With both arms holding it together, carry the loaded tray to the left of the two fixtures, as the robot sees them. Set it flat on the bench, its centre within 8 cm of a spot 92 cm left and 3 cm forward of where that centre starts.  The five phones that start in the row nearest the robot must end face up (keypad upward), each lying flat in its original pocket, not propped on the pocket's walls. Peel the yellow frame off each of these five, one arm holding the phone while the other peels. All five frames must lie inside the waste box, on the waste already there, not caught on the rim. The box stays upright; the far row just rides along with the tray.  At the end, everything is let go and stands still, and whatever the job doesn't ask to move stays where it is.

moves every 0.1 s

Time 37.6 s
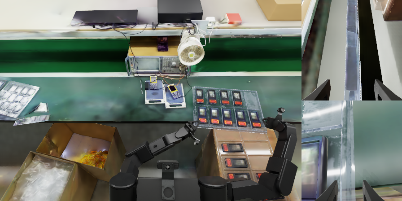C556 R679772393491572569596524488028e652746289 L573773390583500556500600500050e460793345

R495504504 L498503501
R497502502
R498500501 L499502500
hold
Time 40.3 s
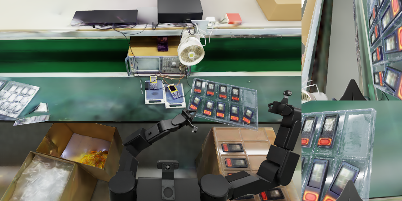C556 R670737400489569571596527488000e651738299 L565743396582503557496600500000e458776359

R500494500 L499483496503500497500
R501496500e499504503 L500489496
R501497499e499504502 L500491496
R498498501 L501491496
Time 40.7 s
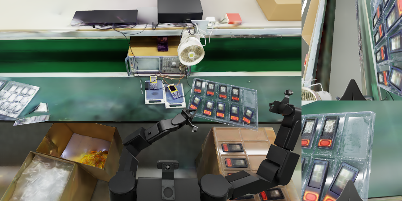C556 R671735399490569572596526488000e651738299 L564741396582502557497600501000e458775359

L501494497
L501495498
L502496498
L502497498
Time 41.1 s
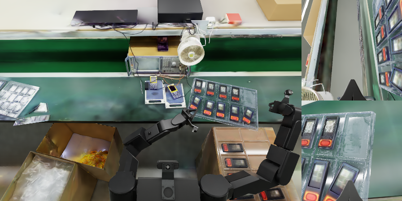C556 R670735400490569572596526489000e651738299 L565740395582501557498600501000e458775359

hold
hold
hold
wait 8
R493510497498505500540 L496507510496502506540
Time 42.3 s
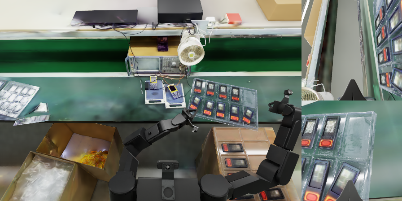C556 R670736400490569572595527487005e651739298 L565740395583502555497600500005e458774360

R486519494496510501540 L493514520492504512540
R480524489495509499540 L488516532492502514540
R484516486497509498540e506489476 L483522539491500515540
R485512485497510498527e506485478 L482527538489500516540
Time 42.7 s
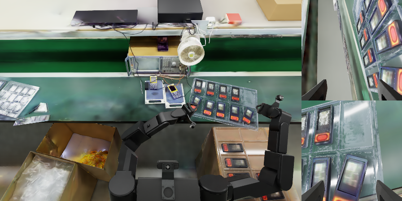C556 R663746398499572569590530470063e652741293 L564744401585523547478597492066e456764365

R486516485494510497512 L483526537489500516533
R487512492496503498500 L488517526494499510516
R489511494497503498500 L488520524494499510505
R493510493498508499500 L489525520492501511500
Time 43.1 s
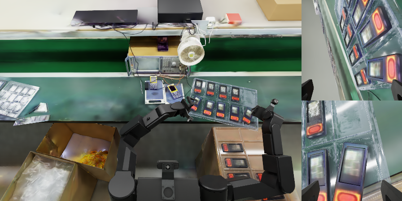C556 R658752395505576565586529459069e652740291 L562748409583538541465592485089e455755368

R490512492497506498500 L486522525493499511500
R493507495498502498500e501492496 L488515519496499507500
R496505497499502498500e501492497 L489517516496498507500
R499504494498504499500 L489519515495499508500
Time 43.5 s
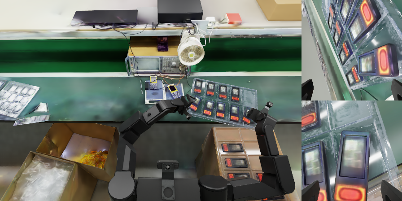C556 R654758394508578562584528454069e652740291 L561751413580546538458589482089e455749370

R499500494499503498500 L489515516496499507500
R500500495499503498500 L490513515497498506500
R501502495499503498500 L490515512496499506500
R500503496499503499500 L491516512496499506500
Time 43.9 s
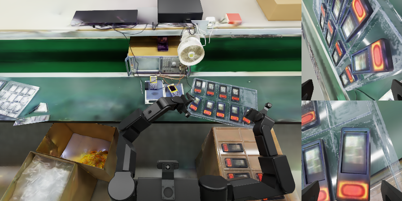C556 R652758393511578561582528450069e652740291 L559753416578553534452585479089e456744371

R499505496498503499500 L491514514497498506500
R500503497499502499500 L491512512498498505500
L492511510499498503500
R501500498 L493510506499498502500
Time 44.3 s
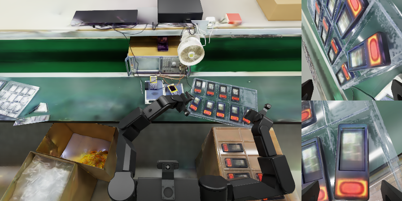C556 R652759392513579560581527448069e652740291 L558754418576556533449583478089e456741371

R502500499 L493510506499498503500
R502500499 L494510505e497496500
R502499499 L494509506
R502499499 L496506504
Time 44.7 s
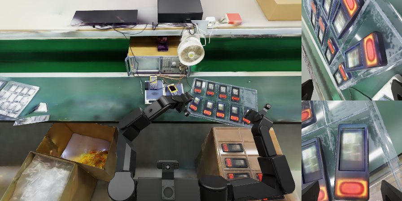C556 R652759392513579560581526448069e652740291 L558756418575557534447582477089e456740371

L496503503
L496502502
L497501501
hold
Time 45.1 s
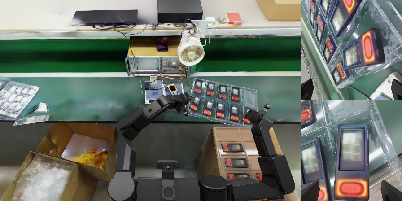C556 R652759392513579560581526448069e652740291 L557756419574558534447582476089e456740371

hold
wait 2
R502506505499501498500 L506505505
R504511510498502496500 L513509510
R503514515498502496500 L515511511
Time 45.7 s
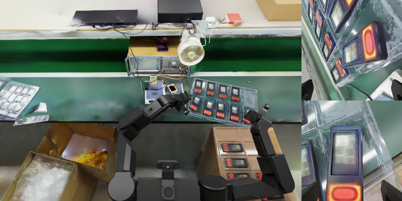C556 R654762393519579558581520446069e652740292 L558759422574558535448582475089e457740371

R499515519499501498500 L520508505
R498516517499500499500 L520503500
R499513514499500499500 L517501499
R500506510 L511501498
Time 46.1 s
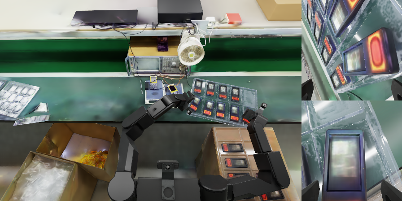C556 R655768397521581555581517444069e651743297 L563760423574558534448582475089e462739372

R498504509 L512500498
R497504509 L513500497
R497504508 L513500496
R496504508 L513500496
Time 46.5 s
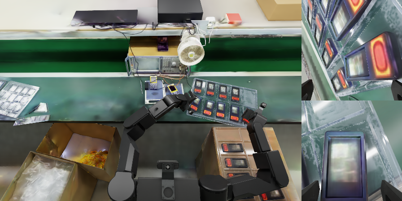C556 R655769398521581555581517444069e651744298 L565760423574558534448582475089e464739372

R498505508 L513501497
R497505508 L512501497
R497506507 L512501496e507494500
R497507508 L512502496e507494500
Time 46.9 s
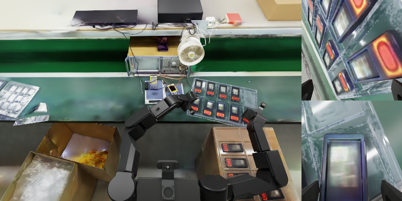C556 R656770399521580556581517444069e650744299 L567761423574558535448582475089e466738372

R496507507 L509501496
R496505506 L507501496
R496502505 L507500495
R496502505 L508500495
R496503504 L508500495
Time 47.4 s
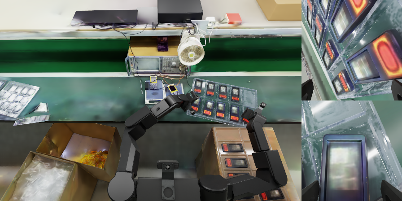C556 R656771400521580556581517444069e650745299 L568761423574558535447581476089e467737372

R496503504 L507500495
R497501503 L506500496
R499500502 L503500498
L501501499
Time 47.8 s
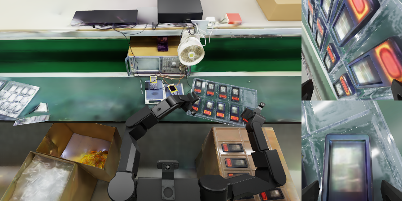C556 R655772401521580556581517445069e650746300 L569761422574558534447582476089e468737372

L501501499
L500501500
hold
R500499501501500500473
R500499501501500500473
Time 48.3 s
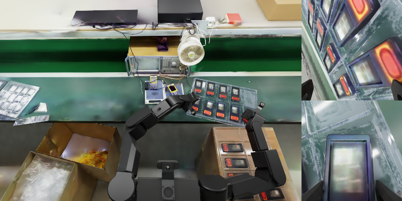C556 R655772401521580556582517445055e650746300 L569761422574558534447582476089e468737372

R499500500500500500486
R500500499500500500490
R500500500500500500490
R500500500500500500490
R500498500500498499490 L492493489500500499461
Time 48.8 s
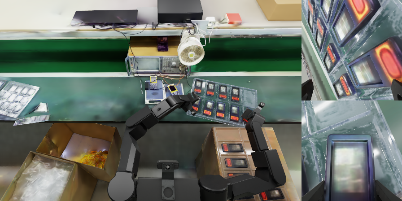C556 R655772401521580556582517445053e650746300 L569761422573559535447581476082e467737372

R501497500500496498490 L485486478500500498461
R502496499500496497490 L482476469501502496476
R504497497 L483483482501501496500
R506498497499497497490 L487491478503500494500
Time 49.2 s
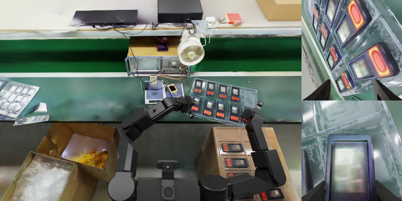C556 R653771402519579558586516451053e650746300 L564755414574556536449583477049e460741371

R507498497499495495490 L487498469503499493500
R511499495499496495490 L485501459503501492500
R511499495499498496490 L488498472502501494500
R511500494499498496490 L488494471503501493500
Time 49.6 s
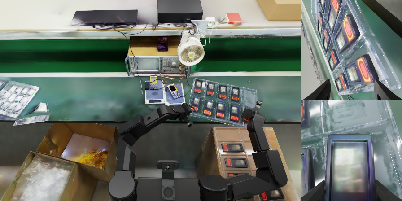C556 R653770403518578560590512458053e650745299 L560757403578550539455587479049e454754368

R509502495499495495490 L485496469504499492500
R511502494498495495490 L483501461504500491500
R512501493498498496490 L487502472502500494500
R511501494498498496490 L489501472505499491500
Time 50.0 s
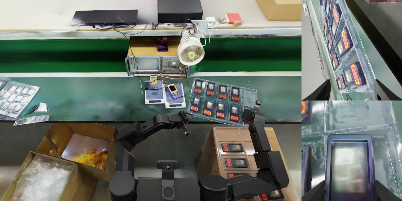C556 R654771403517578560593507465053e651743298 L557758391581540542464592482049e449766363

R510502494498495495490 L487504473508496488500
R511502495499495495490 L485513469506498490500e478535475
R513504493498498496490 L489518476505498490500e480532475
R512507493498500497490 L494516485508498490500
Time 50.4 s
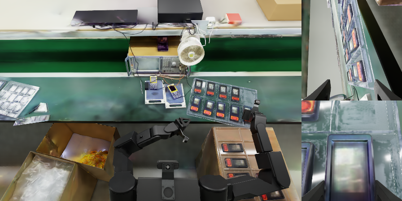C556 R654770404515576563596503473053e651742297 L553760385584520551482598491049e443778355

R511508493498500497490 L496521485505499491500
R511508492497501498490 L496519488501499496500
R511510492497502499490 L496512492501499497500
R511510492497502499490 L496506494504499495500
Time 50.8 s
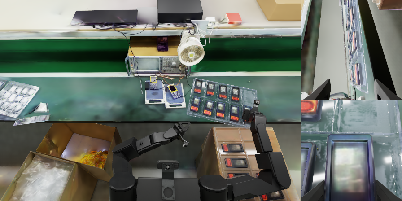C556 R654770404515576563597502475053e651742296 L554765382584510553492600495049e441786349

R512511492496503498490 L495511493503499496500
R512511492496503499490 L495516493501499498500
R511512492497503499490 L496511495501499497500
R511512492497503499490 L495510497502499497500
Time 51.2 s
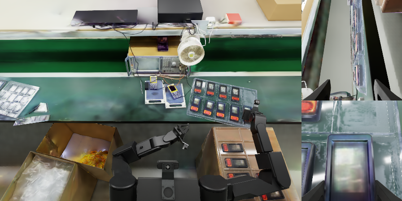C556 R654770404515576564597502474053e651742296 L554767379584502554499600499049e441790345

R510513492496502499490 L495514497502498497500
R510513492496502499490 L494514500
R510513492496502499490 L495512501
R510513492496502499490 L495506502
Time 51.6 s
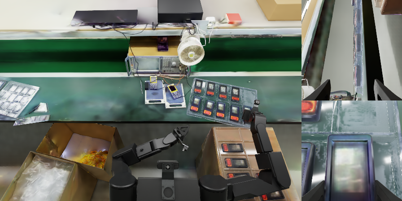C556 R654770404515576564597502474053e651742296 L554769378584499555502600500049e440792343

R511513492496502499490 L495505502
R511513492496502499490 L495505503
R511513492496503499490 L495505502
R511513492496503499490 L496504502
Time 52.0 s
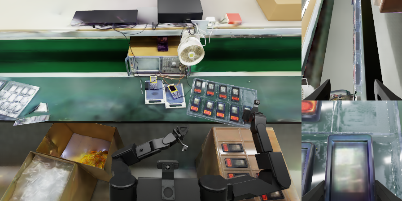C556 R654770404515576564597502475053e651742296 L553770379583499555501600500049e440792343

R510512492496502499490 L498502501
R510512492496502499490 L498501501
R510512492496502499490 L499501500
R510512492496502499490
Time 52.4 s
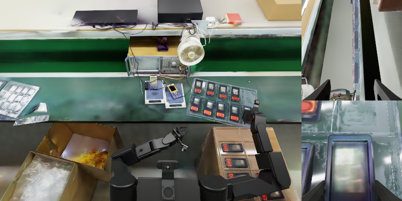C556 R654770404515576564597502475053e651742296 L553770379583500556501600500049e439792342

R510512492496502499490
R510512492496502499490
R510512492497502499490
R507503495497502499490
R504494497496503499490
R505493497497502499490
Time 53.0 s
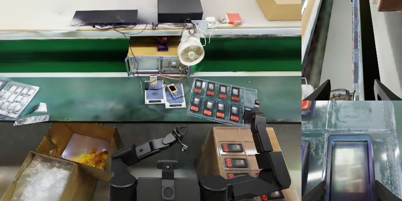C556 R655770403517578561596500473053e651742296 L553770379583500556501600500049e439792342

R504493499
R506497495
R509497493
R508501493
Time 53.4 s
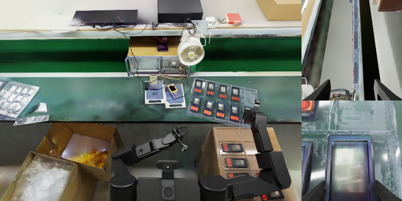C556 R655769403516578561596500474053e651741296 L553770379583500556501600500049e439792342

R509502494
R506504495
R506506496
R505505496
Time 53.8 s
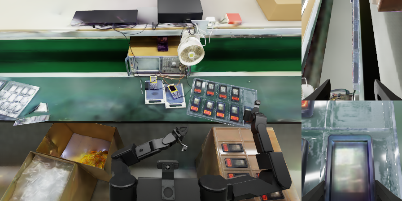C556 R655771402517577561596500473053e651741296 L553770379583500556501600500049e439792342

R506505496
R505505496
R505505496
R504503496
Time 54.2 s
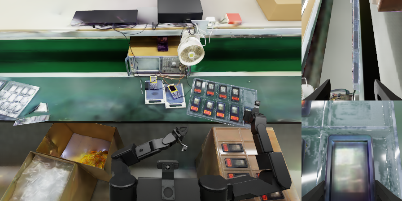C556 R656772402517577561596500473053e651742296 L553770379583500556501600500049e439792342

R504502496
R504501496
R504501496
R503501496
R503501497
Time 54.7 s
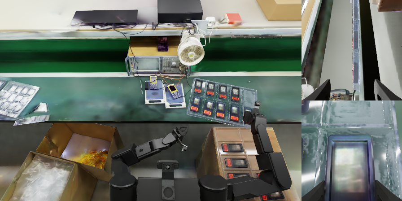C556 R656773402517578561596500473053e651742295 L552770379583500556501600500049e439792342

R503499498
R503498498
R502499499
hold
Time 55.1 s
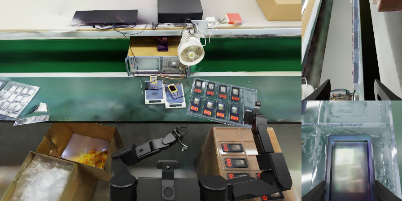C556 R657773401518578560596500472053e652741295 L552770379583500556501600500049e439792342

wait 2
R500502500
R500503500
R500503500500500500514
R500501500500500500506
hold
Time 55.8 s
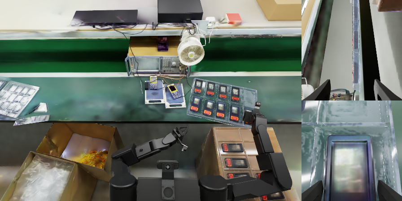C556 R657773401518578560596500472060e652741295 L552770379583500556501600500049e439792342

hold
hold
hold
hold
R500488500500500500468
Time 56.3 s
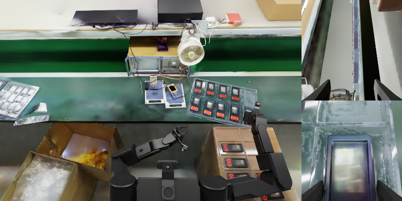C556 R657773401518578560596500472056e652741294 L552770379583500556501600500049e439792342

R501475499501500501468
R513475496505500506474
R525480493509501512474
R539490487507505511474
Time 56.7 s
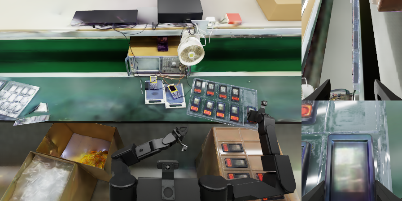C556 R660767399506575566596514475053e653738291 L552770379583500556501600500049e439792342

R535499487504504510490
R525498491504502508490
R517496495503503503490
R509497498
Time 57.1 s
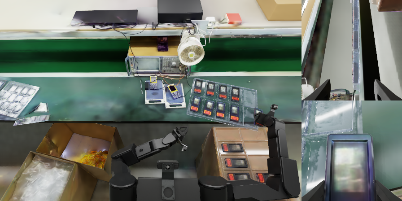C556 R668767396501573569593524473053e653735286 L552770379583500556501600500049e439792342

R502502502
R502506503
R501510502
R500508502
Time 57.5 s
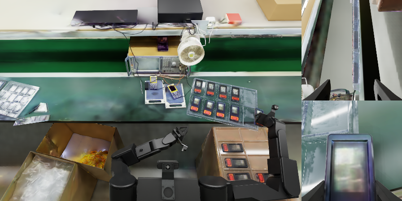C556 R669768396502572569593523472053e653735286 L552770379583500556501600500049e439792342

R498509503
R498509504
R498512504
R498513504
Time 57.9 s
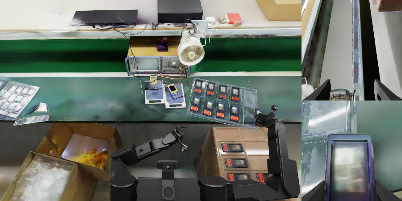C556 R670769397502572570593524473053e653736286 L552770379583500556501600500049e439792342

R498513504
R497512504
R497512503
R496512503
R496512503
R496512503
R496512503
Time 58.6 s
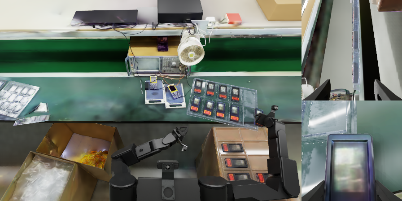C556 R670769397503571570593523473053e653736287 L552770379583500556501600500049e439792342

R496512503
R496512503
R496512503
R499500501
R501488500500500500490
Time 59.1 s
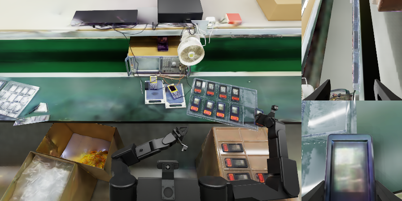C556 R670769397502572570593523473053e653736287 L552770379583500556501600500049e439792342

R488488505497500493490
R474490510494499487490
R462490515498494493490
R462495515499494494490
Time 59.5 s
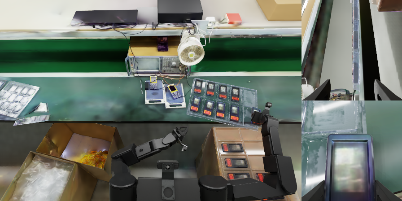C556 R665769398513577563595508470053e653738291 L552770379583500556501600500049e439792342

R474496509496498492490
R472492511498497493490
R476492510501496496490
R486499505501497499490
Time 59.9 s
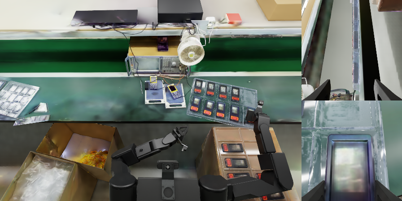C556 R659769400519578559596499471053e652740294 L552770379583500556501600500049e439792342

R495502503
R496504502
R495506502
R495507502
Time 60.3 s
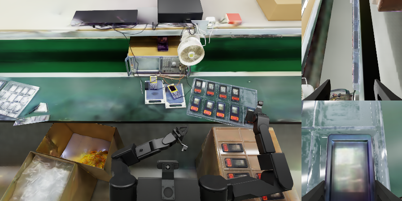C556 R659770401519578560596499471053e652740294 L552770379583500556501600500049e439792342

R495507502
R495504502
R495505502
R495505502
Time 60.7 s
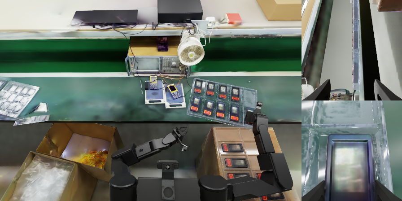C556 R659772401519578560596499471053e652741294 L552770379583500556501600500049e439792342

R495504502
R495502502
R495499503
R495499502
R495499502
R495499502
R496499502
R496499502
R497500502
R497501501
R497501501
R497500501
R498500501
R497499501
R497497502
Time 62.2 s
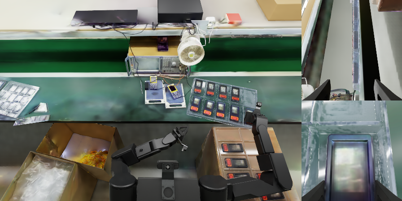C556 R658773401519578560596499471053e652741294 L552770379583500556501600500049e439792342

R496497502
R498497502
R501499500
R501500500
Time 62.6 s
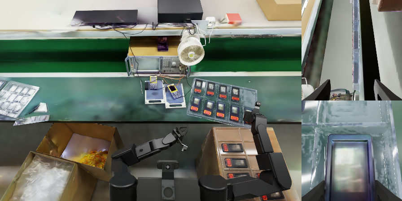C556 R657773402518578560596500472053e651742295 L552770379583500556501600500049e439792342

R501500499500500499514
R501501499500500499505
hold
R501499499
